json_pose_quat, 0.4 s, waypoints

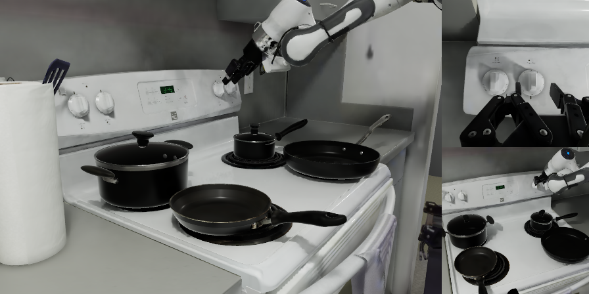R 830 -7 242, 71 -7 -70, 11 99 1, 51. Camera 211 1130 335, 48 -84 -24, -87 -50 0
{"arm": {"position": [0.830, -0.007, 0.242], "rotation": [0.385, 0.051, 0.921, -0.018], "gripper": 0.051}}

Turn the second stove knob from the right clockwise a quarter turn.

{"arm": {"position": [0.856, -0.009, 0.217], "rotation": [0.389, 0.048, 0.920, -0.017], "gripper": 0.027}}
